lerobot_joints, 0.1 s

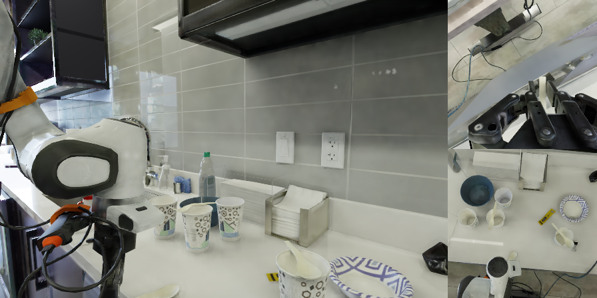R joints 1 -21 4 -171 8 146 29, 287 32 6, -10 6 -99, 51 86 0, 24. Camera 106 -423 345, 74 67 -10, 67 -74 -1
{"j1.pos": 0.9, "j2.pos": -20.6, "j3.pos": 4.1, "j4.pos": -171.2, "j5.pos": 8.4, "j6.pos": 145.8, "j7.pos": 28.7, "grip.pos": 27}

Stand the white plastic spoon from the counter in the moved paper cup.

{"j1.pos": 1.5, "j2.pos": -18.5, "j3.pos": 4.6, "j4.pos": -171.1, "j5.pos": 8.8, "j6.pos": 148.0, "j7.pos": 28.9, "grip.pos": 27}
